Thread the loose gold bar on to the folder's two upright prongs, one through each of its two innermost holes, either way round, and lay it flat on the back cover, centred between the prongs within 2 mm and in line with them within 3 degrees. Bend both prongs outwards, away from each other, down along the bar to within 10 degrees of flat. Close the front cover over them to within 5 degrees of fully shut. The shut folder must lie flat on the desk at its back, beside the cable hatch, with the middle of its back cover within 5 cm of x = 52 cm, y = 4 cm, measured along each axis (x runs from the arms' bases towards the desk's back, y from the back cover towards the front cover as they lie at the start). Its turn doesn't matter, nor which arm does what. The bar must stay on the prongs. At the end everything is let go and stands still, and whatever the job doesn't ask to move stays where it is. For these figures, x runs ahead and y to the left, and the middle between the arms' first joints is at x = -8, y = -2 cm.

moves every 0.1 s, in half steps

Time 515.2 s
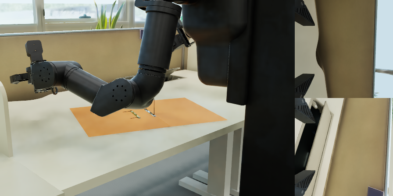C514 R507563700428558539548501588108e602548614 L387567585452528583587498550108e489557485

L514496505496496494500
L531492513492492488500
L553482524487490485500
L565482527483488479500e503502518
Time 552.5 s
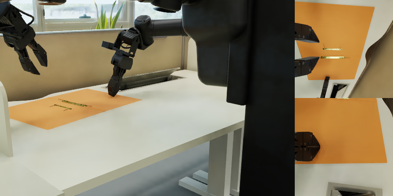C514 R459595634469594488558529576000e554514631 L404553561521579557547441565036e441485469

R504504502 L508484512502498504500
R504504500 L506484512
R504504500 L508486510502498502500
R504504500 L504490508
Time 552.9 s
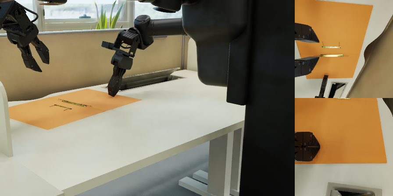C514 R459595634469594488558528577000e554513632 L406551563519579558547441565036e441485467

R504504500 L502494504
R504504500 L500494502
R504504500 L500494502
R504504500 L500496502
R504504500 L502496502
R504504500 L502496502
R504504500
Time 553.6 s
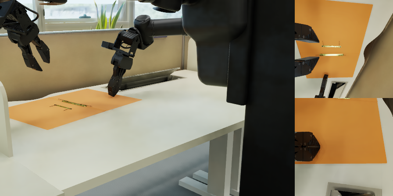C514 R459595634469594488558528577000e554513632 L406550563519579558547441565036e441485467

R504504500
R504504500
R504504500
R504504500
R504504500
R504504500 L492516490494502502500
R504504500 L485530481486502505500
R504504500 L479548471480502505500
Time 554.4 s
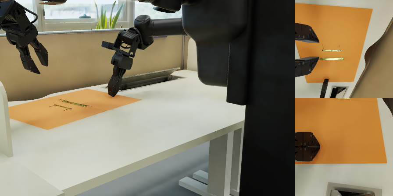C514 R459595634469594488558528577000e554513632 L404553562518582555549444567036e441484468

R504504500 L476560463476504507500
R504504500 L481552469480504505500
R504504500 L483552471480502505500
R504504500 L481560467478502505500
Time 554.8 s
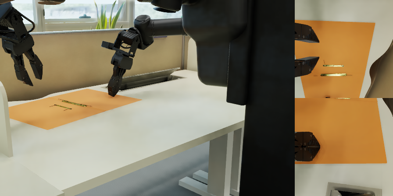C514 R459595634469594488558528577000e554513632 L400563555515590542553457573036e439484473

R504504500 L483556471480502505500
R504504500 L485558475480502505500
R504504500 L483566471476504505500
R504504500 L487560475478504505500
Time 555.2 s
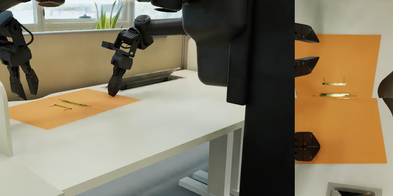C514 R459595634469594488558528577000e554513632 L396575550512596527556471578036e437485480

R504504500 L491558480480502505500
R504504500 L491560480480502505500
R504504500 L493556482480502503500
R504504500 L493540486486502503500
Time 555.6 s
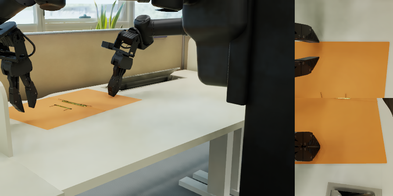C514 R459595634469594488558528577000e554513632 L394586546509599513559484580036e436487487

R504504500 L496532492494500502500
R504504500 L500530494
R504504500 L502528494
R504504500 L502524496
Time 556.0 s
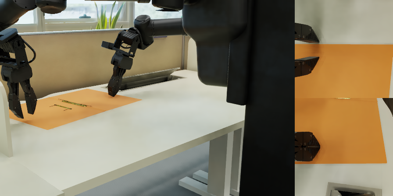C514 R459595634469594488558528577000e554513632 L393591546508599512558486580036e436489489

R504504500 L502516498
R504504500 L502516498
R504504500 L502516498
R504504500 L502514498
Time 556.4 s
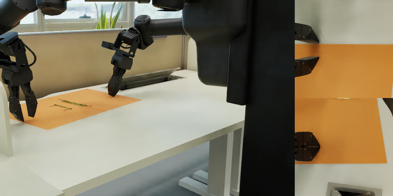C514 R459595634469594488558528577000e554513632 L394594546508599512558486580036e436490489

R504504500 L500512498
R504504500 L500512498
R504504500 L502512496
R504504500 L502510498
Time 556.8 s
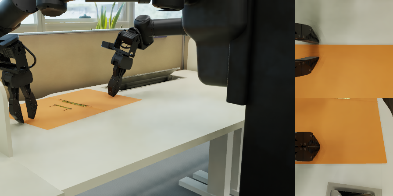C514 R459595634469594488558528577000e554513632 L393595546508599512558486580036e436491490

R504504500 L502506498
R504504500 L500504498
R504504500 L500504498
R504504500 L502504498
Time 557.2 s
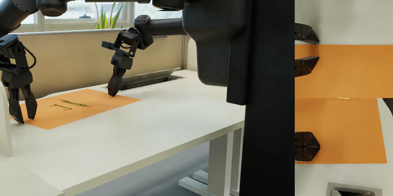C514 R459595634469594488558528577000e554513632 L393596546508599512558486580036e436491490

R504504500 L502504498
R504504500
R504504500
R504504500
R504504500
R504504500
R504504500
R504504500
R504504500
R504504500 L500504500
R504504500 L500506500
R504504500 L502506498
R504504500 L502506498
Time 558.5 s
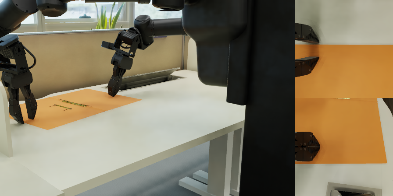C514 R459595634469594488558528577000e554513632 L393596546508599512558486580036e436491490

R504504500 L502506498
R504504500 L502506498
R504504500 L502506498
R504504500 L502506498
R504504500 L502506498
R504504500 L502506498
R504504500 L502506498
R504504500 L502506498
R504504500 L502506498
R504504500 L502506498
R504504500 L502506498
R504504500 L502502498
R504506500 L504500500
R504506500 L504502502
R504506500 L506502504
R504506500 L508502504
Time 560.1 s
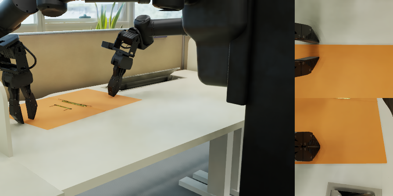C514 R459595634469594488558528577000e554513632 L393596546507599511558486580036e436491490

R504506500 L508502506
R504506500 L508502506
R504506500 L508500506
R504506500 L508496506
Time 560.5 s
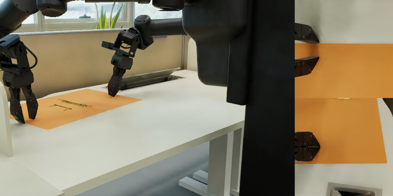C514 R459595634469594488558528577000e554513632 L394596546507599511558486580036e436491490

R504506500 L506492504
R504506500 L504484504506502496500
R504506500 L504476504512500492500
R504506500e502492506 L502462506517500487500
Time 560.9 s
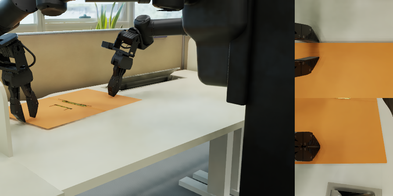C514 R459595634469594488558529576000e554513632 L395593546512598515558481579036e436490489

R504506500e502490506 L500452508523500483500
R504506500 L500442512527498481500
R504506500 L501436514527498481500
R504506500 L503426518529500481500
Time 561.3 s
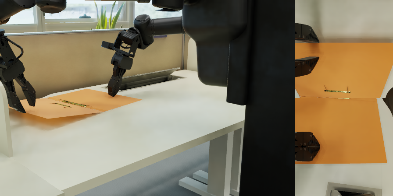C514 R459595634469594488558528577000e554512632 L395585546523593530555462575036e436489489

R504506500 L507418522529500481500
R504506500 L505442520518498489500
R504506500 L505450518514496497500
R504506500 L513436523518494497500
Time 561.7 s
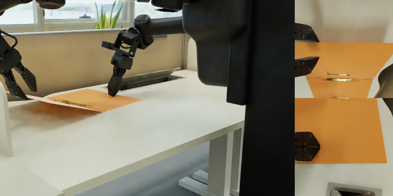C514 R459595634469594488558528577000e554512632 L398572550531584544549446568036e436486486

R504506500 L513432525520496497500
R504506500 L517436533518496501500
R504506500 L521442535514494503500
R504506500 L521444533512494506500
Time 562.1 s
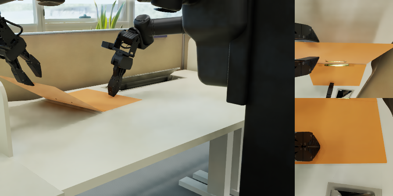C514 R459595634469594488558528577000e554512632 L401561555528579554546439565036e438485476

R504506500 L515460523508496504500
R504504500 L513468519504498506500
R504506500 L511472522502496506500
R504506500 L511472522504498506500
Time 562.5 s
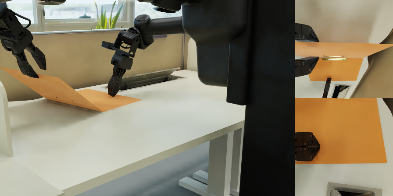C514 R459595634469594488558528577000e554512632 L404556559524579556546440565036e440484471

R504506500 L509480516502498506500
R504506500e502492506 L509480514
R504506500e502492506 L508482512502498504500
R504506500 L506484510
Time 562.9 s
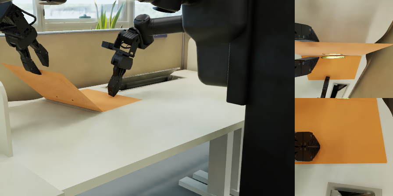C514 R459595634469594488558529577000e554511633 L406553561521579557547441565036e441484467

R504504500 L506484510502498504500
R504504500 L506484512
R504506500 L504488508
R504506500 L500490504
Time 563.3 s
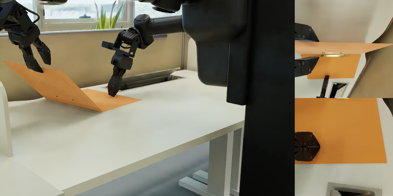C514 R459595634469594488558528577000e554511633 L407552563520580557548441565036e442484466

R504506500 L498492502
R504506500 L498492502
R504506500 L498494502
R504504500 L498494502
R504504500 L500494500
R504506500 L500496500
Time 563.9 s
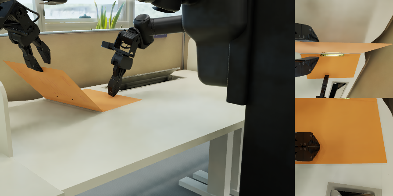C514 R459595634469594488558528577000e554511633 L407551563519579558548441565036e442484466

R504506500
R504506500
R504506500
R504506500
R504506500
R504484498 L515480519498494510494
R506462498498500500500 L530460537499490518494
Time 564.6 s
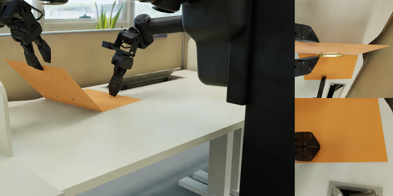C514 R460594634471595489558527577000e555510634 L408549565513581557548444568033e443484464

R500436490490498508514 L544454546497498514491
R493418484487498515510 L542460546492502510494
R495416486487500513508 L534464545490502508500
R497420478485500513516 L534470547488502510494
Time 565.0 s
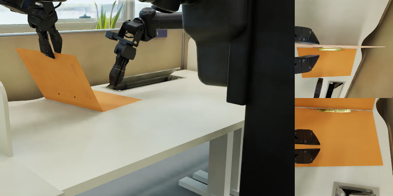C514 R461581631465592481556537574011e561509638 L415541574506585552551452571026e443483464

R497420474485500515514 L534474549487500513495
R499422474487500515510 L538476548486502511500
R501426470487498513517 L538480548486502511494
R501424464485498513515 L538484550485500513495
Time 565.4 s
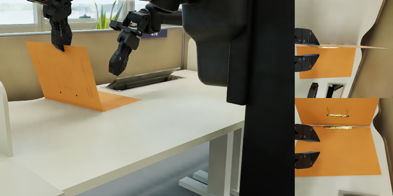C514 R462567625458586471553549570029e567509642 L422537583499590543554465576021e440479472

R501426464485500513511e526510507 L540484550484502511500
R500428462485500515518e528514505 L538490548484502511494e487490563
R500430456485500515515 L534494547485500513495e489496565
R502432458487500513511 L540500546486502509500
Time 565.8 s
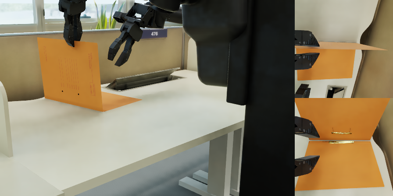C514 R463555618452579463549560564047e573511643 L429534593491594533557478579015e437475485

R500434454485498513517 L536504543484502509500
R500434450485498515515 L530506539484500511500
R500436450487500513510 L528506537484500511500
R498440446487500513511 L523508529484500511500
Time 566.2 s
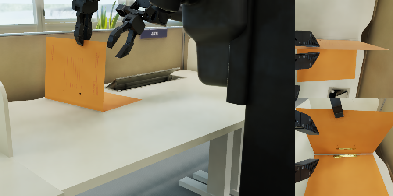C514 R463545610447572456544568558062e577512643 L435535600485596523559490580015e437472497

R494442442485498515508 L517506525486500511500
R494446442485498513506 L513506521486500509500
R484454441485500513500 L511504520492498504509
R475460433485500515500 L511500520498498502509
